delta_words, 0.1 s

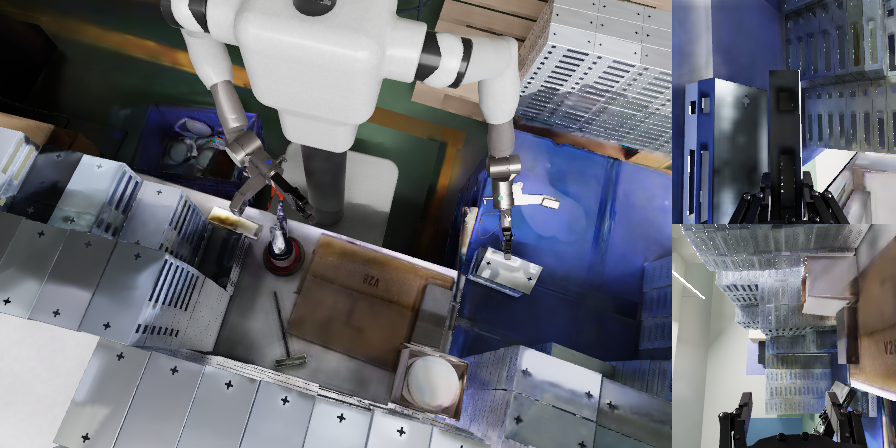R -64 951 357, 70 0 -72, 0 100 0, 69. L 505 1160 309, 12 47 -87, -20 -85 -49, 28. Camera 1288, 0 94 33, 100 0 0

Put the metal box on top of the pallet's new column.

R right 0 open 1 L down 8 near 1 tipaway 0 close 28
